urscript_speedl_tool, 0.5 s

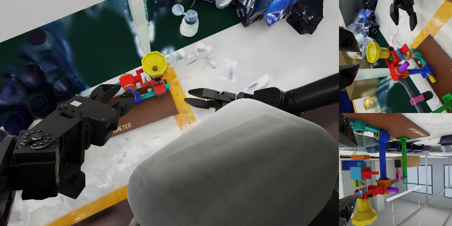R 55 732 210, -98 -8 18, 8 -100 2, 84. L -104 483 150, 25 74 62, -94 2 35, 21. Camera 873, 0 98 20, 100 0 0

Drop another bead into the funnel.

speedl(in_tool([0.000, 0.000, 0.000, 0.00, 0.00, 0.00]), a=5) # right
rq_move(25) # right
speedl(in_tool([0.023, -0.004, -0.039, 0.00, 0.02, 0.00]), a=5) # left
rq_move(198) # left
